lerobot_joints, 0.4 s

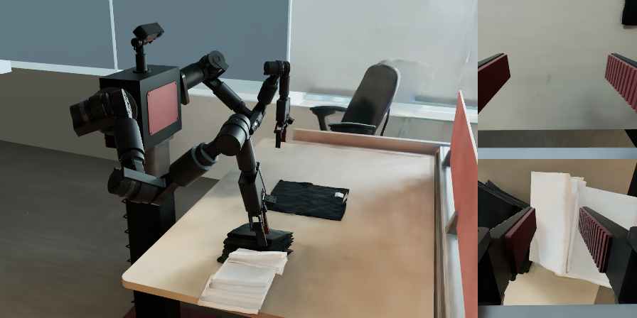R joints -66 45 128 -80 58 124 -4, 576 -480 183, 12 26 -96, 15 -96 -24, 42. L joints 51 72 -96 -112 -49 143 -50, 365 463 131, -3 -2 -100, 2 -100 2, 86. Camera 936 -1677 868, -32 88 -34, 94 34 0
{"right_j1.pos": -65.9, "right_j2.pos": 45.4, "right_j3.pos": 128.4, "right_j4.pos": -79.9, "right_j5.pos": 57.6, "right_j6.pos": 124.0, "right_j7.pos": -3.8, "right_grip.pos": 49, "left_j1.pos": 51.1, "left_j2.pos": 72.4, "left_j3.pos": -96.4, "left_j4.pos": -112.5, "left_j5.pos": -48.9, "left_j6.pos": 142.5, "left_j7.pos": -50.2, "left_grip.pos": 100}

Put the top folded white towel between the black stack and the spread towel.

{"right_j1.pos": -70.1, "right_j2.pos": 47.8, "right_j3.pos": 130.6, "right_j4.pos": -83.9, "right_j5.pos": 57.8, "right_j6.pos": 123.6, "right_j7.pos": -2.4, "right_grip.pos": 51, "left_j1.pos": 51.1, "left_j2.pos": 72.4, "left_j3.pos": -96.4, "left_j4.pos": -112.5, "left_j5.pos": -48.9, "left_j6.pos": 142.5, "left_j7.pos": -50.2, "left_grip.pos": 100}
